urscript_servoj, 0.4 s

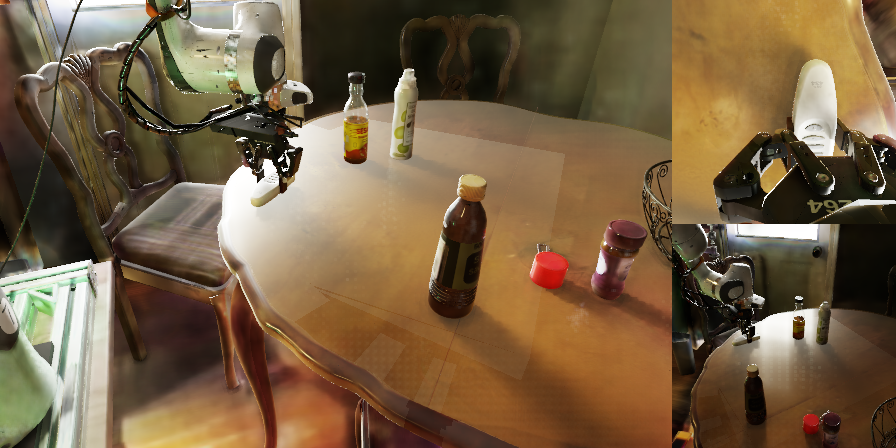R joints 30 38 15 -116 -21 152 15, 411 427 23, 1 1 -100, -71 70 0, 49. Camera 233 -405 485, 30 78 -55, 93 -36 0
servoj([0.5206, 0.6572, 0.2604, -2.0209, -0.3735, 2.6561, 0.2571])
rq_move(115)

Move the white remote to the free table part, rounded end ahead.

servoj([0.4162, 0.6170, 0.3293, -2.0173, -0.3954, 2.5826, -0.1338])
rq_move(231)
